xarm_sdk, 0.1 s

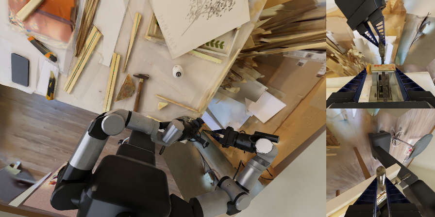R 231 -385 33, -45 43 -78, -86 1 50, 21. L 237 -296 35, -3 -78 -63, -100 3 0, 78. Camera 571 96 769, -38 -17 -91, 39 -92 1
right.set_servo_cartesian([230.5, -385.0, 32.5, 147.3, 21.7, -104.0])
right.set_gripper_position(175)
left.set_servo_cartesian([237.0, -295.5, 34.9, -179.9, -51.0, -92.0])
left.set_gripper_position(644)

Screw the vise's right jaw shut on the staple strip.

right.set_servo_cartesian([232.2, -383.4, 33.4, 147.2, 21.9, -104.1])
right.set_gripper_position(87)
left.set_servo_cartesian([237.1, -295.5, 34.9, -179.9, -51.0, -92.1])
left.set_gripper_position(411)
